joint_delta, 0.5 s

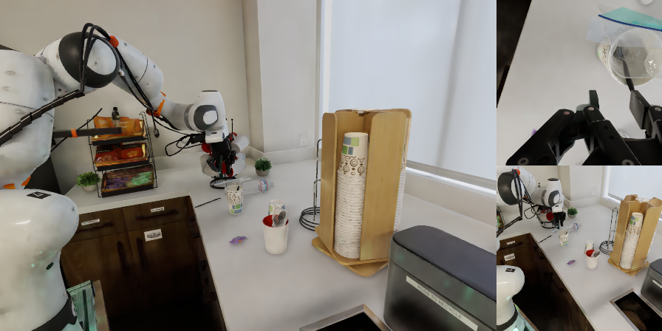R joints 46 22 -21 -102 10 132 104, 616 312 213, 13 9 -99, 99 9 14, 38. Camera 135 -560 521, 55 79 -27, 81 -58 -6

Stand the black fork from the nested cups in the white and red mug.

R391594531622656433505501
